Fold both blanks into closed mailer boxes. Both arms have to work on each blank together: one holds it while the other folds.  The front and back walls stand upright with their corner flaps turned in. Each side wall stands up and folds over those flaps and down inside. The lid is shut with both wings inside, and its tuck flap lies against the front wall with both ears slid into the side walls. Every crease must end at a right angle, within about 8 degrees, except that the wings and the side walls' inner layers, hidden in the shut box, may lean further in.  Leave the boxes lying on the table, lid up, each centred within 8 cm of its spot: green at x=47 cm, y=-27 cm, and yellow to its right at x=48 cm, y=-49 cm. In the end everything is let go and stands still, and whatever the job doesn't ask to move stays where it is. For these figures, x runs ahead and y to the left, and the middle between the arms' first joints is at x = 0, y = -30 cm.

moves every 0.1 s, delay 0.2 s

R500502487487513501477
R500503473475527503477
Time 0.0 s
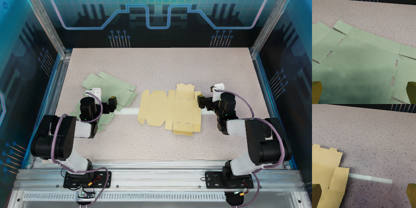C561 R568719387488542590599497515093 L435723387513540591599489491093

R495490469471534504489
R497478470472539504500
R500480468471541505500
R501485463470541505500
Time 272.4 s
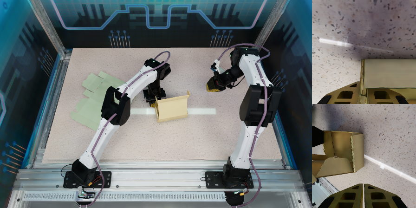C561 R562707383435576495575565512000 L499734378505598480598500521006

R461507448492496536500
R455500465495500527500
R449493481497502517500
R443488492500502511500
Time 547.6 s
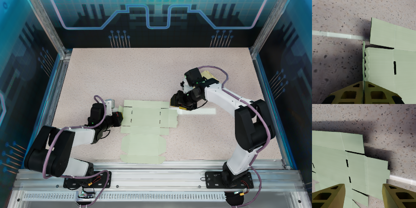C561 R525719370451586514587550497039 L456734367540563567589455489001

L499491505504498499500
L501493504503500499500
L502495502
L502498501
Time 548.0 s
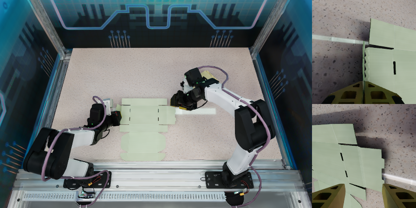C561 R525719370451586514587550497039 L454732369536561571590457491001

L502499500
L502499500
hold
R500508503505497503500
R500515507509494506500
R502525506510492507500
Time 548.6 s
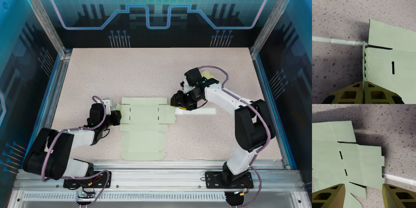C561 R525719370451586515586550497040 L454732369536560572590457491001

R504531501509491506500
R501528500506492505500
R498523500504494503500
R496519501503496502500
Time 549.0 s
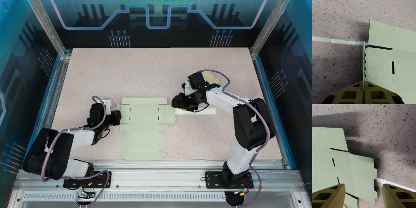C561 R527727372446582518584554504040 L454732369536560572590457491001

R496519499502497501500
R498517495
R499513492
R495508491
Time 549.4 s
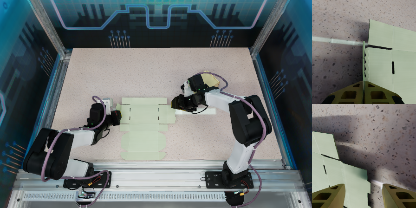C561 R526731374444581520583556507040 L454732369536560572590457491001

R490507491
R487508491498498500500
R485509490497498499500
R488501489497499499500
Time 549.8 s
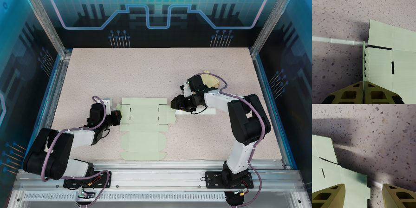C561 R525731375444580521583556508040 L455732369537560571590457490001

R493491491
R495484493
R496479493
R495476493
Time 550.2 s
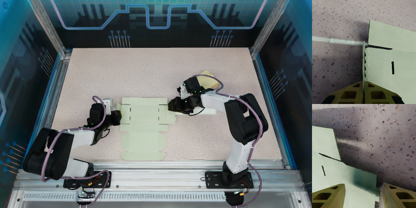C561 R522733373444581517583556507040 L455732369537560571590457490001

R494474493
R491476494
R487479495502500500500
R485485495
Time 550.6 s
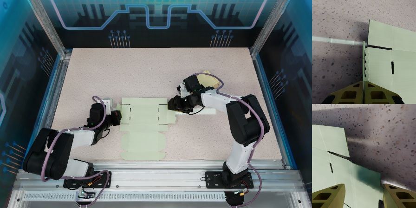C561 R521729372444581517583556507040 L455732369537560571590457490001

R485491496
R487495499
R487499501
R491500502
